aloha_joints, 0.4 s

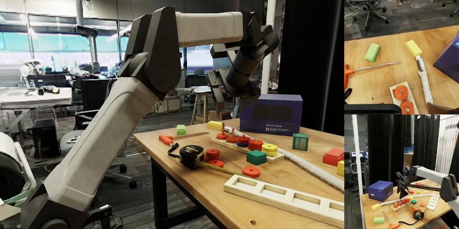R joints 3 132 138 -68 -43 -57, 511 120 109, 31 70 -65, 94 -34 8, 74. Camera 14 -326 234, 54 82 -20, 83 -55 -2
[0.060, 2.300, 2.414, -1.189, -0.748, -0.994, 1.00]

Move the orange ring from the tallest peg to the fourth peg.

[0.075, 2.393, 2.468, -1.208, -0.854, -1.141, 1.00]
